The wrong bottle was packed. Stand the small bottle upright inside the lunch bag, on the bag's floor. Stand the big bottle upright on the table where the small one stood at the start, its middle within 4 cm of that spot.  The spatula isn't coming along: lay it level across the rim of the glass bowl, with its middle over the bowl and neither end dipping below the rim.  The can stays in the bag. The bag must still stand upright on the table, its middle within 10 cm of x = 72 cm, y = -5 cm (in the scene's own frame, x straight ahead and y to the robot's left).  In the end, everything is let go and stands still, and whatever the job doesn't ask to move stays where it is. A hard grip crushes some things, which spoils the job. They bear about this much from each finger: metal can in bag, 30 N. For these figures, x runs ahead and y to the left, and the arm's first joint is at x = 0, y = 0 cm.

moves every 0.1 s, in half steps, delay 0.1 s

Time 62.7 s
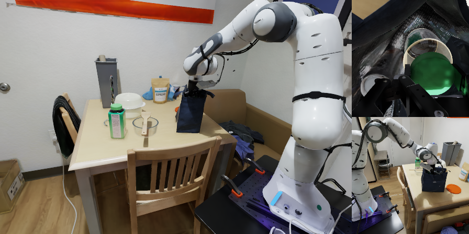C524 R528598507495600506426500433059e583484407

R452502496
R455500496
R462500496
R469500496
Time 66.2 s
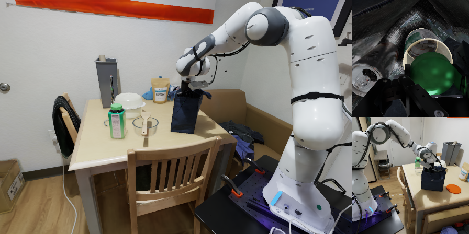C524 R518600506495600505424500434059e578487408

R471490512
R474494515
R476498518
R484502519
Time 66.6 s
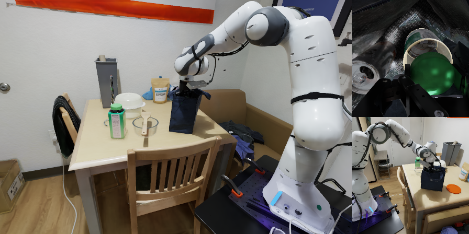C524 R516599504495600505425499434059e578487408

R492506519
R496508518
R494506519
R494504519
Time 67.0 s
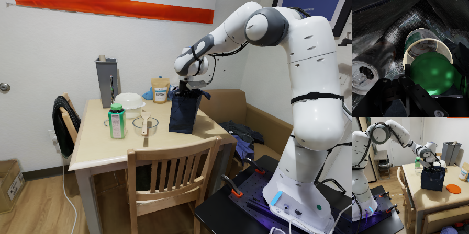C524 R516599504495600504425499434059e578487408

R494502519
R494502519
R494500519
R494500519
R493500518
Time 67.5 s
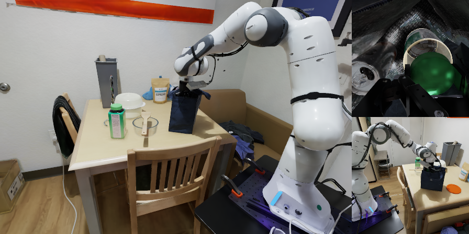C524 R516600505496600505424500435059e577488408

R494500512
R495502506
R496500501
hold
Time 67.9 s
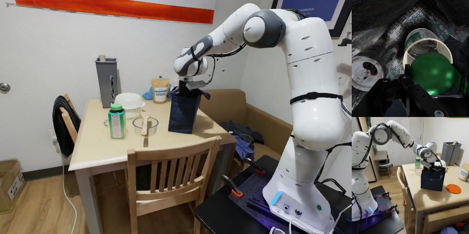C524 R515600507495600505424500435059e577489410

hold
hold
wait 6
R503500498499500498514
R503500498499500498511
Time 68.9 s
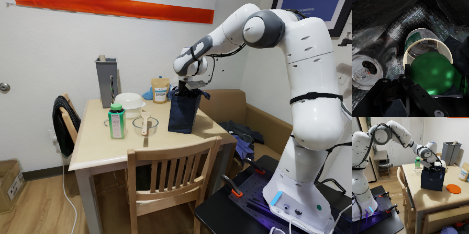C524 R515600507495600505425500434059e577489410

R503500498499500498511
R502500499500500500506
hold
hold
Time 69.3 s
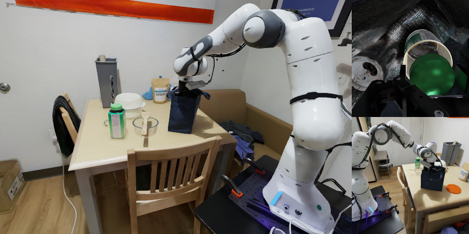C524 R515600507496600505425500434070e577489410

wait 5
R498490501
R498482501
R500460500
R502438499
R520414493
R536398485
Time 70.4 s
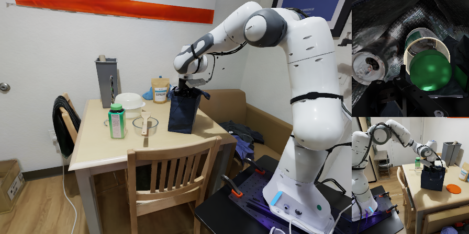C524 R515595507495600505425500434070e578487408

R538376484
R535362484
R524350485497500500513
R513346490499500498513
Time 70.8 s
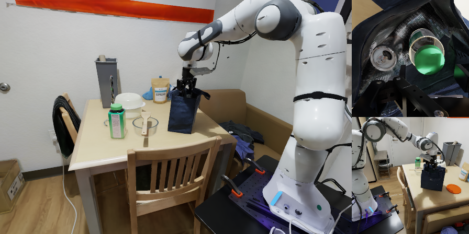C524 R519578506495600505425500434071e584482404

R506376495499500498515
R502408499499502498507
R500454500499502498505
R500484503
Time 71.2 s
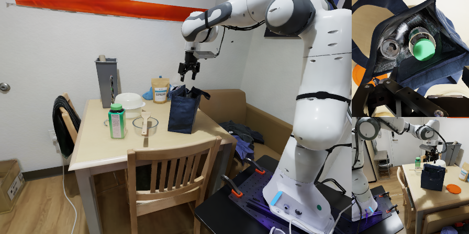C524 R520558504495600505425499434088e588479400

R498500504
R500504503
R498504504
R498504504
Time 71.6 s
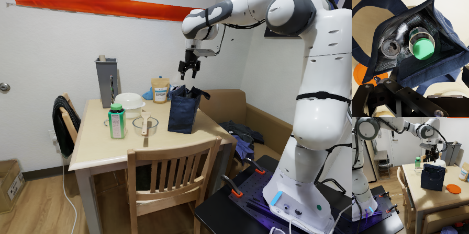C524 R521557504495600505425499434087e588479400

R496504505
R496502505
R497500502
hold
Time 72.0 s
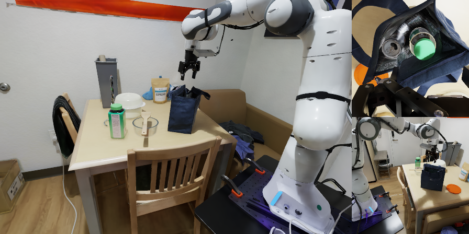C524 R521557505496600505424500435087e588479401

hold
hold
hold
hold
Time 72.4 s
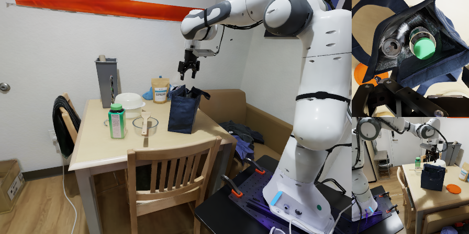C524 R520557505496600505424500434087e587479401

hold
hold
hold
hold
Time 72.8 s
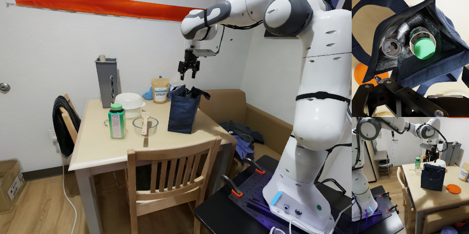C524 R520557505496600505424500434087e587479401

hold
hold
hold
hold
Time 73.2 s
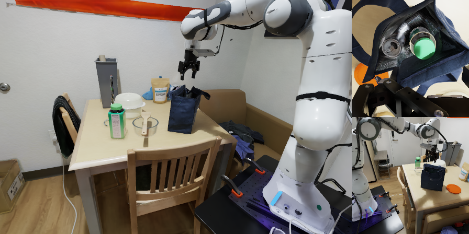C524 R520557505496600505424500434087e587479401

hold
hold
hold
hold
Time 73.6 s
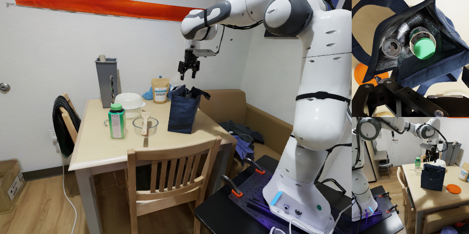C524 R520557505496600505424500434087e587479401

done
